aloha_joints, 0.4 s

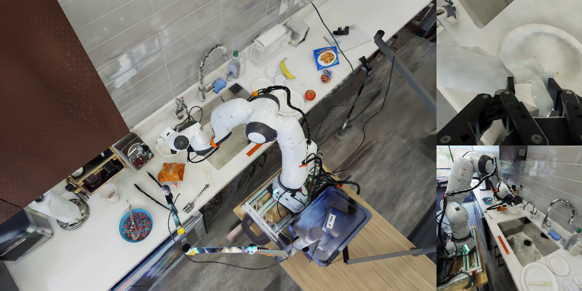R joints 21 26 11 -114 -68 153 31, 598 333 297, 54 -9 -84, -68 54 -50, 41. Camera -145 622 1713, 34 -30 -89, -65 -76 0
[0.371, 0.458, 0.189, -1.991, -1.180, 2.665, 0.545, 0.47]

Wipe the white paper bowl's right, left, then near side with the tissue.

[0.470, 0.595, 0.041, -1.920, -1.814, 2.795, 1.194, 0.05]
